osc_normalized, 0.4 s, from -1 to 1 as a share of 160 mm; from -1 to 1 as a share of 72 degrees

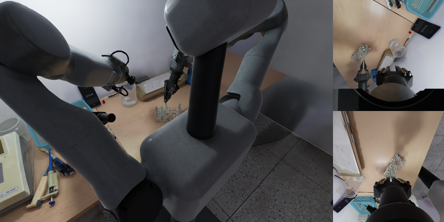R 390 -227 119, 4 41 -91, -100 3 -3, 10. L 517 -113 250, 49 -59 -64, 87 35 35, 28. Camera -160 258 733, 54 -49 -69, -67 -74 0

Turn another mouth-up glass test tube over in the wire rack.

[0.004, -0.031, -0.099, 0.052, 0.014, 0.002, 1.00, 0.000, 0.000, 0.000, 0.000, 0.000, 0.000, 0.37]
